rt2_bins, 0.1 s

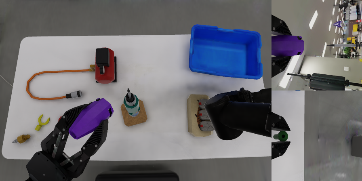R 443 -489 84, 0 -74 -67, -100 -1 0, 23. L 353 84 483, 75 -61 26, 64 77 0, 44. Camera 302 -1 849, 27 1 -96, 0 -100 -1

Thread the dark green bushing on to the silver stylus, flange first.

0 130 140 143 154 127 126 227 128 128 128 128 128 128 174
